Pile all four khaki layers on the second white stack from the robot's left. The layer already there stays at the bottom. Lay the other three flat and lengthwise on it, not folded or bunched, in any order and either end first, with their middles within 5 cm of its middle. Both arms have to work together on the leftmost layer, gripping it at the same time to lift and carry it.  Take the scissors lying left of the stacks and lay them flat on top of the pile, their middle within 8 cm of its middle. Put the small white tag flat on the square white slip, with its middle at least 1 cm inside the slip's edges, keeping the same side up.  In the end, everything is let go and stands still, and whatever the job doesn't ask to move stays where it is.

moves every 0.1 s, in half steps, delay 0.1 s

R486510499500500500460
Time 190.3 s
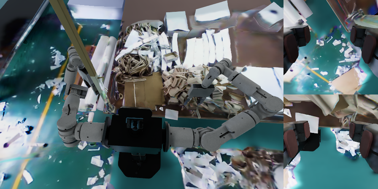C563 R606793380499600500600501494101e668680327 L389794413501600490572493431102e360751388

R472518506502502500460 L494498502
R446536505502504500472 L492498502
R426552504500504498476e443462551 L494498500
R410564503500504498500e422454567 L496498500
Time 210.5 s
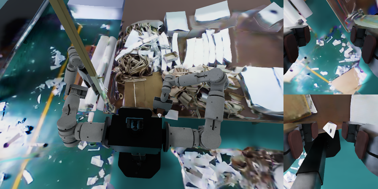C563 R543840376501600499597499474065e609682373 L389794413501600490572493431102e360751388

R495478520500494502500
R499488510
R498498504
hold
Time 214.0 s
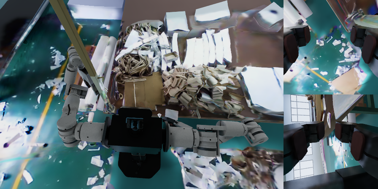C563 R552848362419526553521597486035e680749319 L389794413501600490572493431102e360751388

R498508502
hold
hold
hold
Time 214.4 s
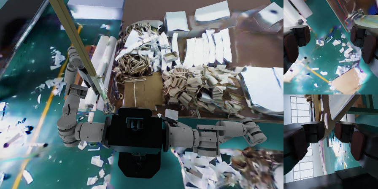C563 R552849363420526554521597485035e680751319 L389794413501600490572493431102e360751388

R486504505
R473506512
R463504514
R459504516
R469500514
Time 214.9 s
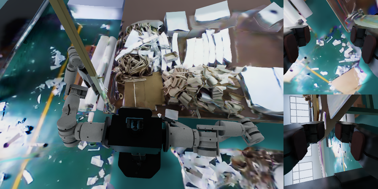C563 R546852365420527554522596485035e678754321 L389794413501600490572493431102e360751388

R479498511e489506523
R487498509e489502525
R487496509
R490500507
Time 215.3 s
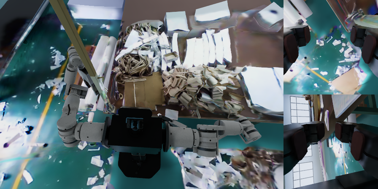C563 R542851367420526554522596485035e676756324 L389794413501600490572493431102e360751388

R492500504
R496500502500500500479
R498498502500500500479
R498500500e493498516
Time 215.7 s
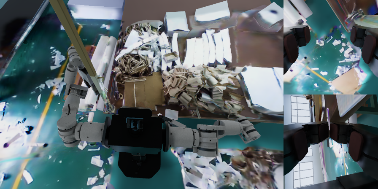C563 R540850368420526554521597486014e676757325 L389794413501600490572493431102e360751388

Re491500519
hold
R498500500500500500505
hold
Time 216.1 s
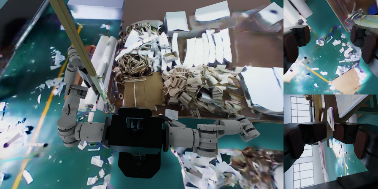C563 R540851368420526554521597485013e675757327 L389794413501600490572493431102e360751388

hold
R500494500
R500490500e497490514
R502484500500500500507e497484516
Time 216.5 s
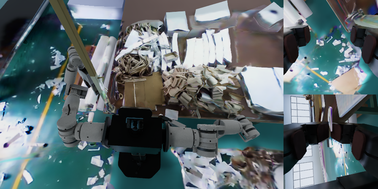C563 R540851368420526554522596485012e675757327 L389794413501600490572493431102e360751388

R500478498
R502482498
R502486498
R502494498
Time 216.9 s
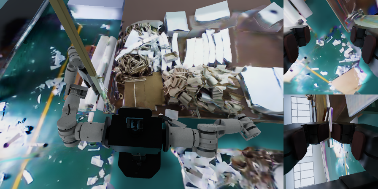C563 R540847367420526554521597485013e675754329 L389794413501600490572493431102e360751388

hold
hold
hold
R504488500
R510474497
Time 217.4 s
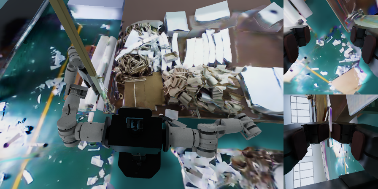C563 R541846367420526554522596485013e674753331 L389794413501600490572493431102e360751388

R514468495
R518466495
R533476508481502509500e469450558
R547486521459508520500e497430522
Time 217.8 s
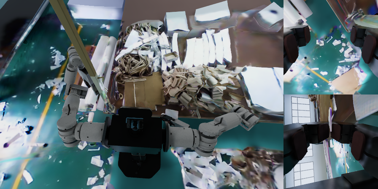C563 R546840367420526554519596482013e668746343 L389794413501600490572493431102e360751388

R565490540438514532500
R577492555420520543500
R567492550434516536500
R552494539448512527500e502448498
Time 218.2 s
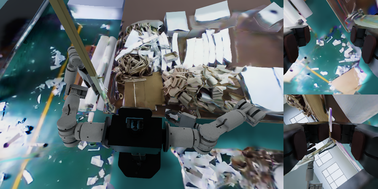C563 R557837375418529549490577436013e669731346 L389794413501600490572493431102e360751388

R525500523477506511500
R506506508
R500512500
R500516498
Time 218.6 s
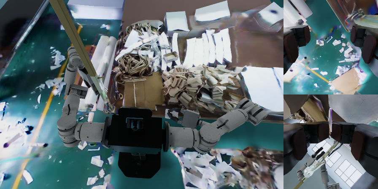C563 R563838378417531547481564425013e669726346 L389794413501600490572493431102e360751388

R500514498
R498510500
R498504500
hold
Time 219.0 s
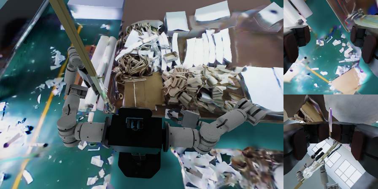C563 R563841378417531547481564425013e668729346 L389794413501600490572493431102e360751388

hold
hold
R500500498500500500515
R500500498500500500515
R500498496
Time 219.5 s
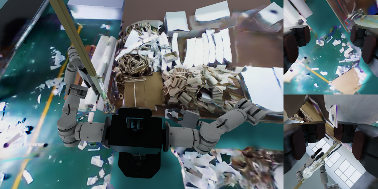C563 R563841378417531547482564425024e668729346 L389794413501600490572493431102e360751388

R500494494
R499490490502496500500
R497486486506492498500
R495482484512488495500
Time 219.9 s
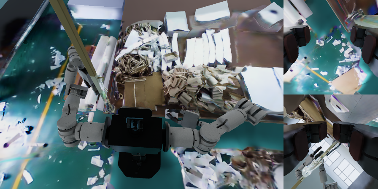C563 R562839376416530545484565426024e668728346 L389794413501600490572493431102e360751388

R493478484516484495500
R491478490524480493500
R490480497531476490500
R484480497543472487500
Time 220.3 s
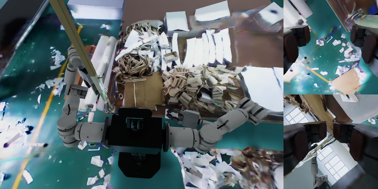C563 R560834374412528539496576436026e668724346 L389794413501600490572493431102e360751388

R482478499551470485500
R478480499551468483500
R476482501549468481500e504464492
R474484504537472480500e503446488
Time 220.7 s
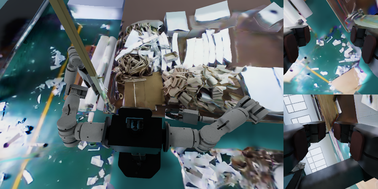C563 R556830372407527527519594470029e667718347 L389794413501600490572493431102e360751388

R472484506527476478500
R471484514513480475500
R469488518498486472500
R466486528494488470500
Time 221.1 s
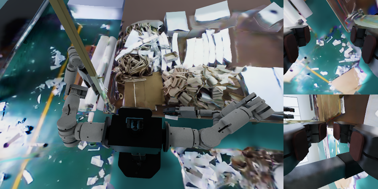C563 R551829374410541516540591489025e664704346 L389794413501600490572493431102e360751388

R462488536492490468500
R459490545494490466500e419404525
R455490545494490466500e399408528
R452492563500490462511
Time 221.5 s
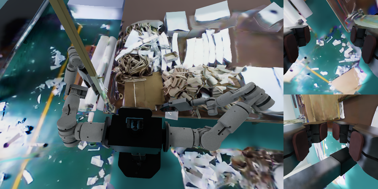C563 R543828382423563506562577485023e647682351 L389794413501600490572493431102e360751388

R450496575503486458512
R445498589505486456500
R446504599509486451500e268444512
R437506578509484455500e273472494
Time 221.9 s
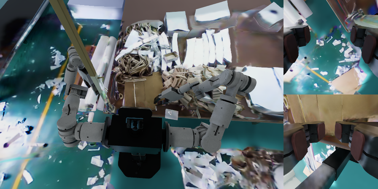C563 R532828399447584502584553490033e608665358 L389794413501600490572493431102e360751388

R427506558508484459500
R397518524504484464500
R370532500502486466500e322552473
R349542491500486470500e384576505
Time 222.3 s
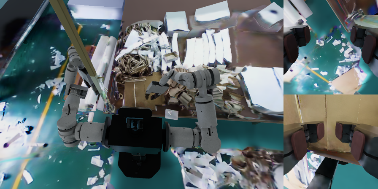C563 R513830410473596501596527499036e565666355 L389794413501600490572493431102e360751388

R331548486498486474500
R361542484499490482500
R381532495501494488500e514644595
R430518500e512598561
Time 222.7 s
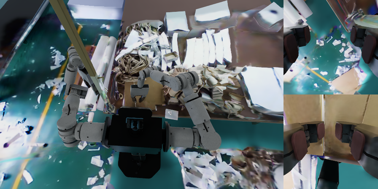C563 R486838406491600499599509508035e552685363 L389794413501600490572493431102e360751388

R464508508e508552530
R486502499
hold
hold
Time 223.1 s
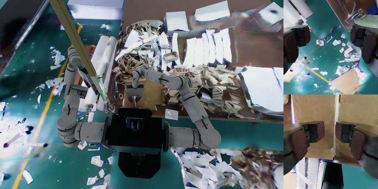C563 R479839407492600500599508508035e553696369 L389794413501600490572493431102e360751388

hold
L506504504500498500500e500500500
L527514512502490498500e500502500
L551524523502482496500e502504500
L572536532502476494500e504506500
L587548541502468494500e502508500
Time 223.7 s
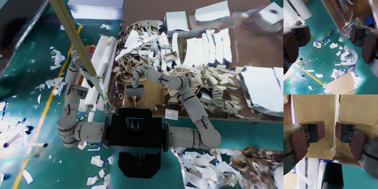C563 R479839407492600500599508508035e553696369 L397798417505600492578491439102e361752388

L599560548504464492500e504508500
L605568552504462492500e504512500
L607574552502460492500e506510500
L607578552503460490500e506512500
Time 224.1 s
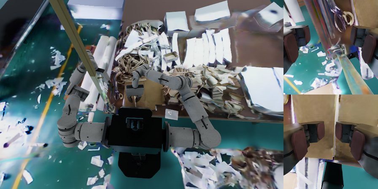C563 R479839407492600500599508508035e553696369 L420811429513599497592487464102e362754388

L601580548503462490500e506514498
L593578543501466490500e508512500
L582574537501468490500e506512500
L572566530502472492500e506510500
